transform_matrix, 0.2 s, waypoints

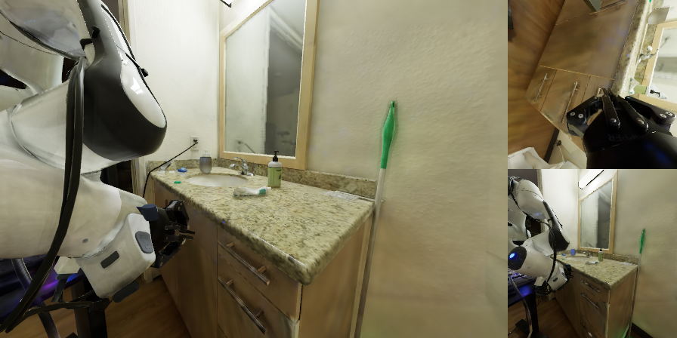R 97 -511 -16, 82 10 -56, 55 11 83, 8. Camera -176 -797 202, 91 39 -14, 40 -92 3
matrix: -0.145 0.548 0.824 0.097 0.989 0.111 0.100 -0.511 -0.036 0.829 -0.558 -0.016; gripper: 0.008

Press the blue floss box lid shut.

matrix: -0.484 0.519 0.704 0.140 0.873 0.342 0.347 -0.436 -0.061 0.783 -0.619 0.001; gripper: 0.000
